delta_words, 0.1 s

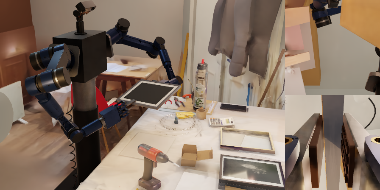R -47 613 1557, 78 -29 55, -24 -96 -17, 11. L 36 645 1773, -59 0 -81, 0 -100 0, 74. Camera 852, 0 34 94, 100 0 0

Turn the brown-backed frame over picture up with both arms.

R right 25 up 4 near 14 tipaway 5 cw 12 tipright 2 close 11 L tipaway 0 open 1
